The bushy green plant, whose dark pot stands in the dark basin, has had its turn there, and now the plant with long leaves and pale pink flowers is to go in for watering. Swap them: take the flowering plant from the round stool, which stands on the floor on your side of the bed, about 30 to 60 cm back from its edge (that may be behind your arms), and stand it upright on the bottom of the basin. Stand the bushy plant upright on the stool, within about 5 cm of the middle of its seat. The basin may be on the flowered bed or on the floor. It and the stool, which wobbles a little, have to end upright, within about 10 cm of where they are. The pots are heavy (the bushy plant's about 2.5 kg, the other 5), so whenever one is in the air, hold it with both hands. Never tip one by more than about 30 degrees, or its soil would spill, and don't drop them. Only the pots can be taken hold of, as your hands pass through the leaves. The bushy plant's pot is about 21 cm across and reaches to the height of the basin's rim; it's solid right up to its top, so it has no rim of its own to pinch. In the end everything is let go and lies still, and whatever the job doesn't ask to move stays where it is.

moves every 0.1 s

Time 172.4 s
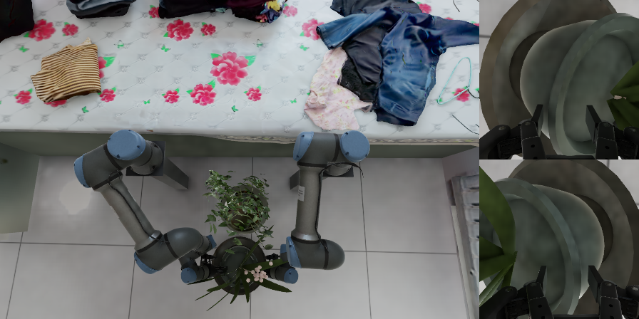C576 R526926184446584501584554500050 L477925184555584499584445500051

hold
hold
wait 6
R503495500 L498495500
R505490500 L495489500
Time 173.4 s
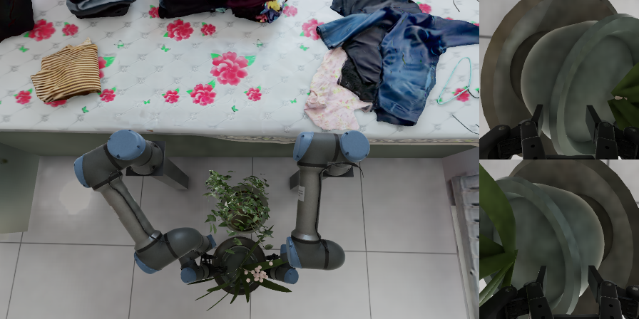C576 R527925183446584501584554500050 L477925184554584499584446500051

R508485500 L493484500
R508485500 L493483498
R508485500 L493483499
R507486500 L493483498
